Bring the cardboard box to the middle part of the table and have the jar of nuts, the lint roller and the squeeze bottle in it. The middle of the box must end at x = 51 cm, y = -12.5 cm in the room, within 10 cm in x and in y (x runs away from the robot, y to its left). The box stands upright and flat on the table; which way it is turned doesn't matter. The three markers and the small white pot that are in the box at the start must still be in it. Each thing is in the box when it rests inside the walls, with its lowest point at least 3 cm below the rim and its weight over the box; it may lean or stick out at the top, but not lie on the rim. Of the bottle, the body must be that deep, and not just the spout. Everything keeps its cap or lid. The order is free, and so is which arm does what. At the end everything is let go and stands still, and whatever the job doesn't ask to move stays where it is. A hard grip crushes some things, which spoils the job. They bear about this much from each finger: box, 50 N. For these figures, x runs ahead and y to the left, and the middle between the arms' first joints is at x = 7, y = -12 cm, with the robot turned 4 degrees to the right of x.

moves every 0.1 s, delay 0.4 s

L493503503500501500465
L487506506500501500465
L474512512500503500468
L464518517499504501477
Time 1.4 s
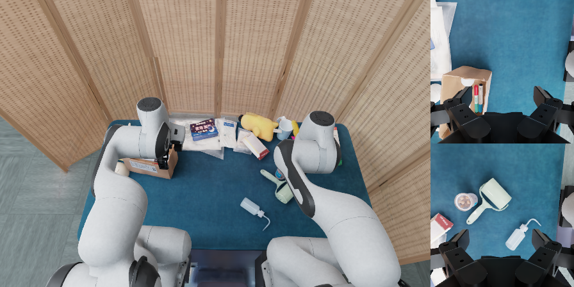C558 R581732360502600499496499400085e573647242 L455728371501600501495501400085e448646252

L460522518499505501485
L459526520498506501494
L459527521498506501500
L459527521498506501500
L469520517498505501500
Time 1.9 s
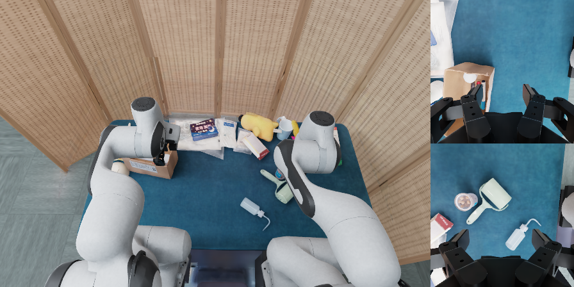C558 R581732360502600499496499400085e573647242 L448731374501600502494502400050e448645255

L469522517498505501500
L468525518499506501500
L464529519499506501500
L471524514498505501500
L473525513498504501500
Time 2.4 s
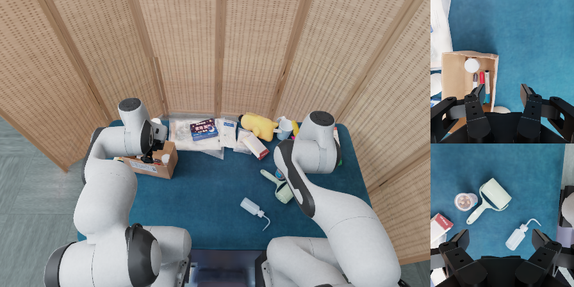C558 R581732360502600499496499400085e573647242 L435739380501600501489501401050e447641266

L476524513498505501500
L478523512499505501500
L479522510499504501500
L482519509499504501500
L485515507499503501500
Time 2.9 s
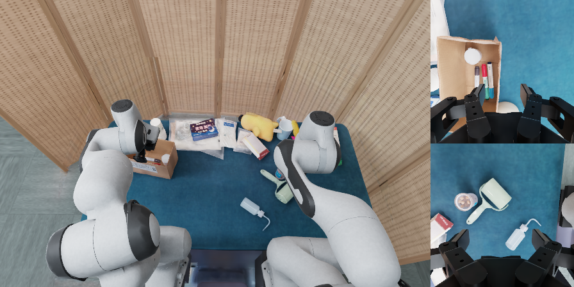C558 R581732360502600499496499400085e573647242 L426747385501600501484501401050e446639276

L487513506499503501500
L489511506
L489511505
L490511505
L490512504
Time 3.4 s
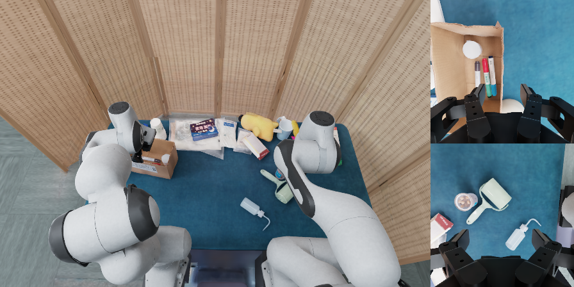C558 R581732360502600499496499400085e573647242 L421753388501600501481501402050e445638283

L491510504499502500500
L493508503
L494506503
L496504503
L496503502
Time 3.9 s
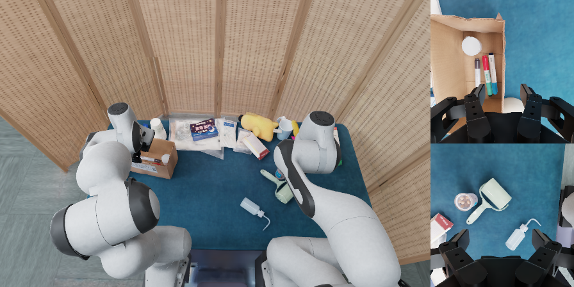C558 R581732360502600499496499400085e573647242 L419756389500600500481500402050e445638286

L496503502
L497503501
L498503501
L500502501
hold
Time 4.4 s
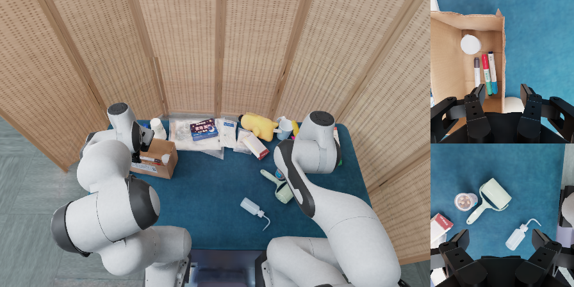C558 R581732360502600499496499400085e573647242 L418757389500600500480500402050e445638288

hold
hold
hold
hold
L502510499
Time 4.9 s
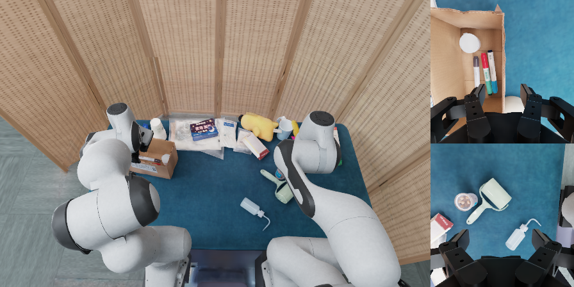C558 R581732360502600499496499400085e573647242 L417758390500600500479500402050e445638289

L502520499
L502532498
L502539497
L502539496
L502534496
L502526497
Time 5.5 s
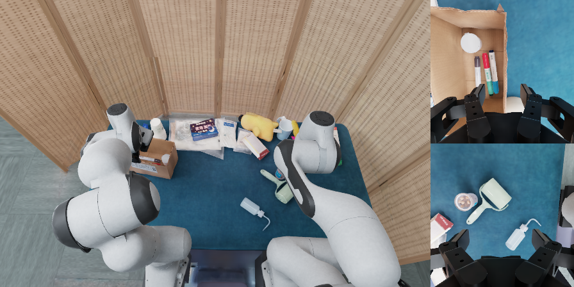C558 R581732360502600499496499400085e573647242 L418760391500600500479500402050e445638292

L502520497
L502516497
L503514497
L503513497
L503512497
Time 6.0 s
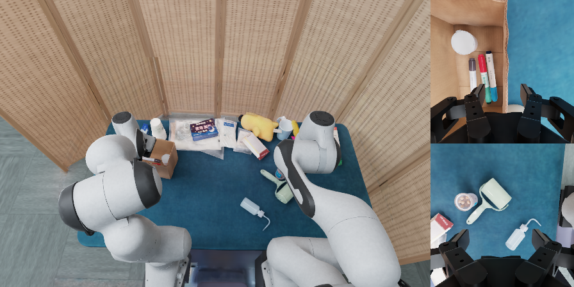C558 R581732360502600499496499400085e573647242 L417773390500600499479499402050e445639300

L504512497
L504511497
L504508497
L504505497
L504503497
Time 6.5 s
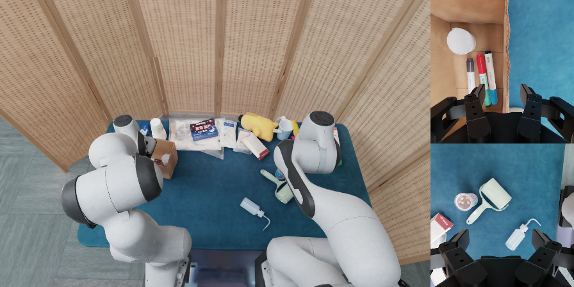C558 R581732360502600499496499400085e573647242 L417776390500600500480500402050e444640303

L504502497
L504502497500500500460
L503501497500500500460
L502500498500500500460
L500499499501500500462
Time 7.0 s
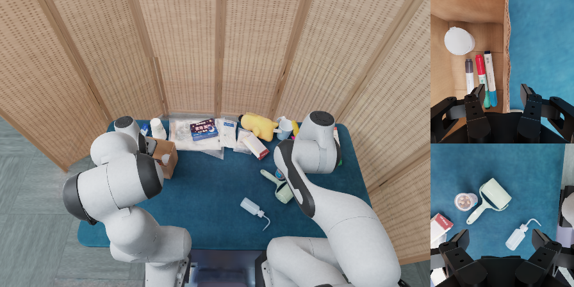C558 R581732360502600499496499400085e573647242 L417778390500600500479500402050e444640305

L500498500501500500470
L500498500500500500479
L500498499500500500488
L501498499
L500498499
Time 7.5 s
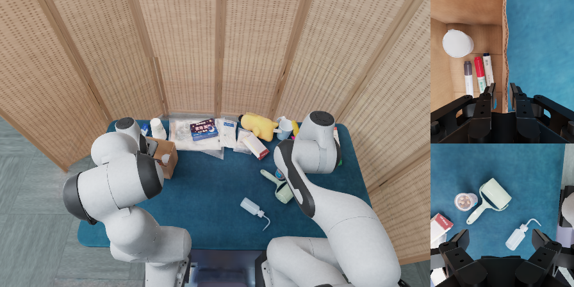C558 R581732360502600499496499400085e573647242 L418779390500600500479500402012e445640305

L500498499
L500498499
L500498499
hold
hold
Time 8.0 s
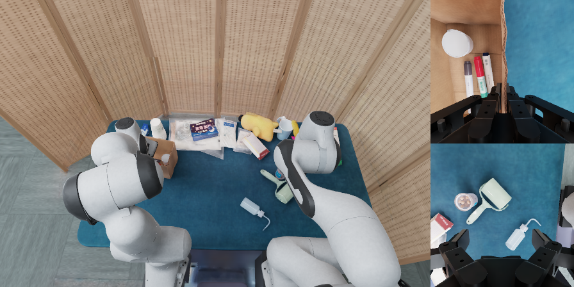C558 R581732360502600499496499400085e573647242 L418779390500600500479500402004e445640305

hold
hold
hold
hold
L503493499
L506487497
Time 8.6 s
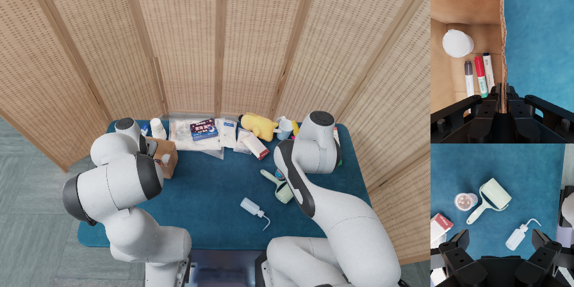C558 R581732360502600499496499400085e573647242 L418778389500600500479500402004e445640303

L517479492500497500496
L528474487500494501496
L530476487501493501496
L538481485501489501496
L541486484501485501496
L539491484500485501496
L542494485500483501496
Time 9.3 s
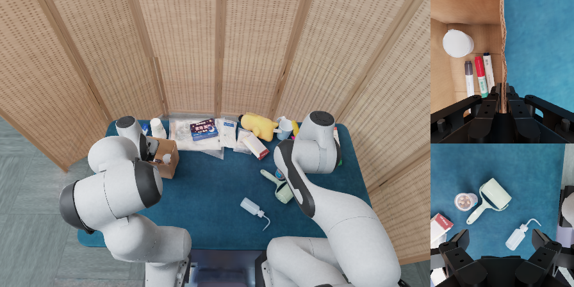C558 R581732360502600499496499400085e573647242 L423773387500600499483499402004e445639297

L544495486500482501496
L540496488501483501496
L543497489501482500496
L546498490501480500496
L543498492501481500496
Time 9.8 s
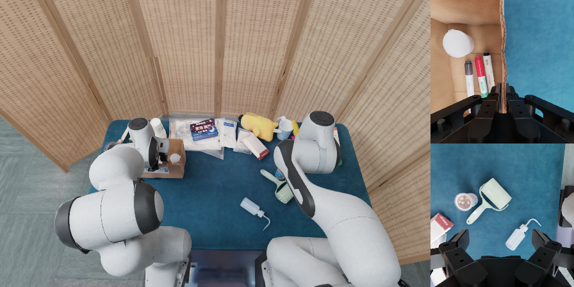C558 R581732360502600499496499400085e573647242 L437769381500600499501499400004e447638286

L546499493500481500496
L548499494500480499496
L544500495500482499496
R501504504 L546500495501481499496
R502509508 L547501496501480499496
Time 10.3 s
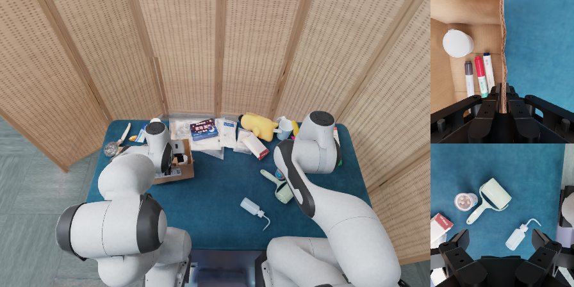C558 R581732360502600499496499400085e573647242 L452769377499600500523500403004e449638281

R502511510 L544501497501481499496
R504522518500498500500 L546501498501481500496
R507532525499497501500 L548502500501480500496
R508535526499497501500 L545502502501482499496
R510541528498496501500 L547503505501482499496
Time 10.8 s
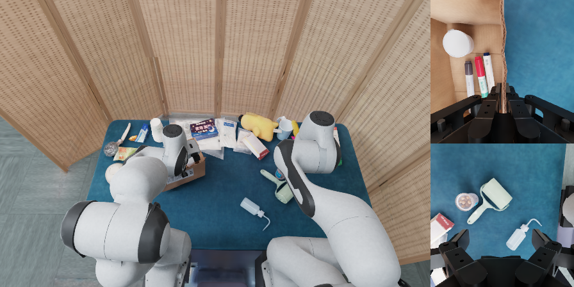C558 R581733362502600500496500400085e574646245 L469769373499600499547500412004e452638279

R511543530498496501500 L549504508501481498496
R511542531498495500500 L549506510500481498496
R512543532498495500500 L552508511500481498496
R512543533498495500500 L554511512499481498496
R512542533498495500500 L554512512499481498496
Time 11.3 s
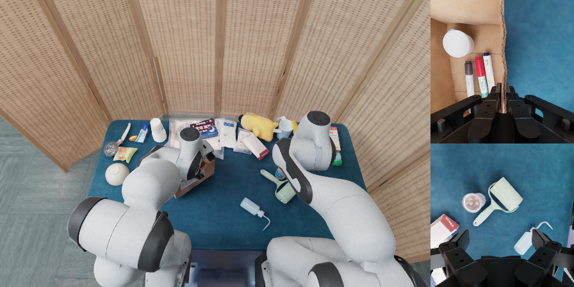C558 R582742370501600501498501400085e575642255 L482769371498600500563501423004e455639279

R512540531498496500500 L550515512499484497496
R511536528499496500500 L544516512499487497496
R509530524499496500500 L538517512499490498496
R508525520499496500500 L532516511499492498496
R507520517499497500500 L528514511500494498496
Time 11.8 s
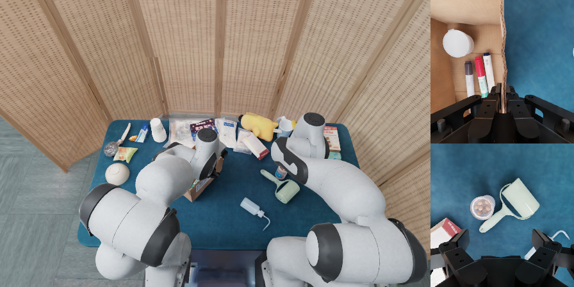C558 R585756379500600501501501400085e576638273 L497770372498600501579502439004e458638285

R506516514 L524512510500495498496
R505514512 L520511509500496499496
R505513510 L518511509
R505513510 L518512509
R505513510500497501500 L518512509
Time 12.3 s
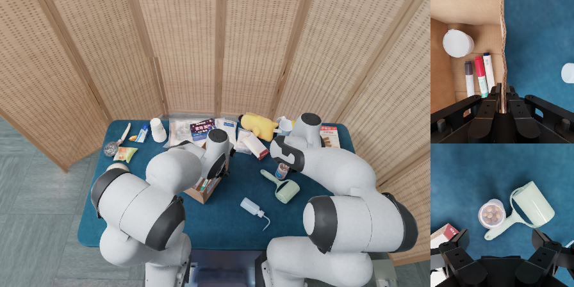C558 R586764385500600500504500400085e577638285 L505774373499600500585501447004e460639293

R505513510 L518513508
R504511508 L516511507
R503509506 L514509507
R502506505 L512507507
R502505504 L512505507
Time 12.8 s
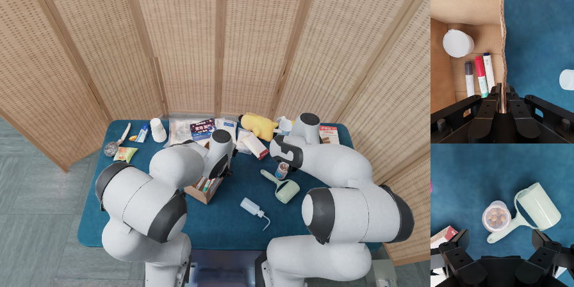C558 R587767387501600500505500400085e577639289 L507776374499600500586501448004e461639296

R502504504 L511505506
R502504503 L511505506
R501504503 L509505505
R500502502 L507504504
L503503503
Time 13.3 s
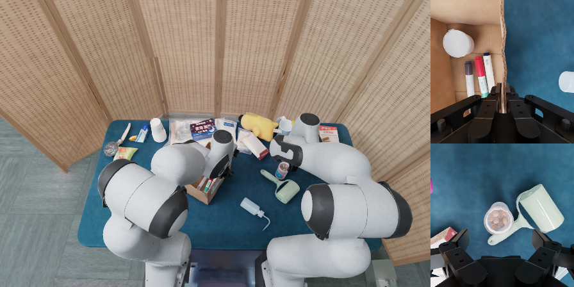C558 R588769388500600500506500400085e577639292 L508777374499600500586501448004e462639299

hold
hold
L498500499
L498500498
L498500498
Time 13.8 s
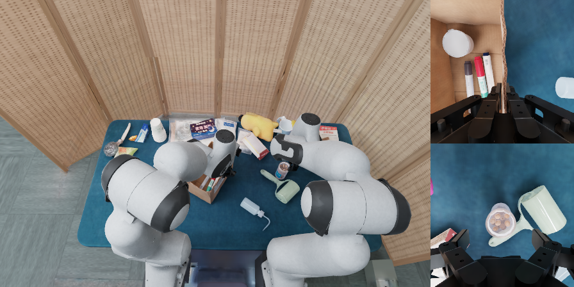C558 R588770389500600500506500400085e578639293 L511778376500600500586500449004e462640302

L498500498
L498500498
L498500498
L498500498
L498500498
L498500498
L498500498
L498500498
L498500499
hold
hold
hold
R500501498
R500501498
R500501498
R500501498
R500501498
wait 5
R500508501 L501500500500499500526
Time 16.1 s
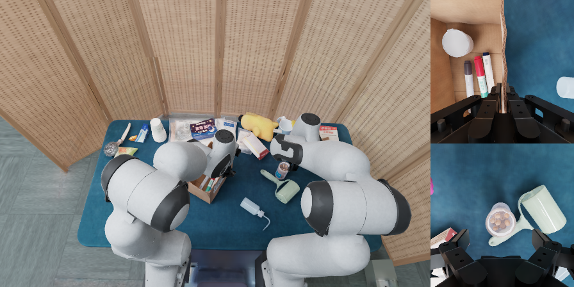C558 R588770389499600500506500400085e578639293 L511779375500600500586500449004e462640301

R499517501 L502500500500499500526
R499532501 L502500500500499500524
R500545503 L502501500500499500516
R500545504 L501501499500499500508
R501544505 L501493499
R501539507 L501484499
R501528508 L501473499
